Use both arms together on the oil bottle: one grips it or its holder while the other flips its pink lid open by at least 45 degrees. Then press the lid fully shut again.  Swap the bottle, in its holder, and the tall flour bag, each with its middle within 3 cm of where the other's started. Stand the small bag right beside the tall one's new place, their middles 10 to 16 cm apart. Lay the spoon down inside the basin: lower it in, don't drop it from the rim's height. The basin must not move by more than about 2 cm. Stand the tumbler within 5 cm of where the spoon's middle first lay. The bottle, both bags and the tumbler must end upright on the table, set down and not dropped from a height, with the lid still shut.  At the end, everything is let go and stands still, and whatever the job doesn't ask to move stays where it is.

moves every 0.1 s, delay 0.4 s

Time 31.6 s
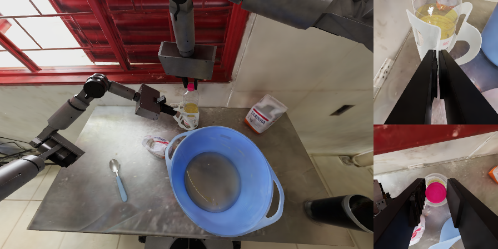C556 R504581348509592539598500478028e563513295 L485617344577564506514493401003e377598298 E503557

R500498499517499496500e492501496
R499499498516499496500
R499498498516500497500
R500499499510500498500
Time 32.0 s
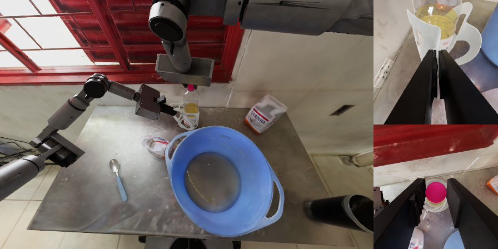C556 R504580348513581557598500478028e563510293 L485617344577564506514493401003e377598298 E503557

R499499499509499498500
R499499499513500497500
R499500498509500498500e491511499
R499499498510499497500e492514501
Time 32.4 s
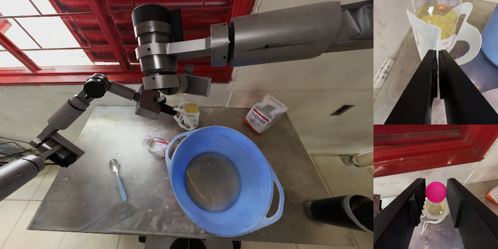C556 R504579348517563575598500478028e559510290 L485617344577564506514493401003e377598298 E503557

R500500498513500497500
R499500498510500498500
R499500498510499497500
R499499498514500497500e488521499
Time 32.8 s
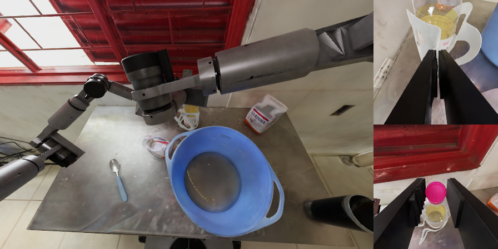C556 R503578347519549585598500478028e554513288 L485617344577564506514493401003e377598298 E503557

R499501498509500498500e493521503
R499505497508499498500
R499500498513500497500
R499500498510500497500
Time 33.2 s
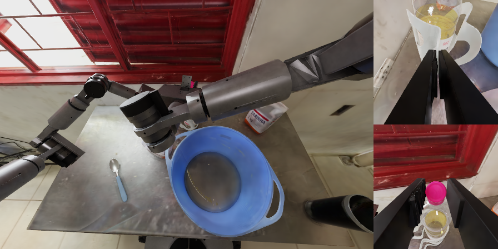C556 R503578347520535591598501478028e549516286 L485617344577564506514492401003e377598298 E503557

R499501499504500499500e500513504
Re502506504
hold
hold
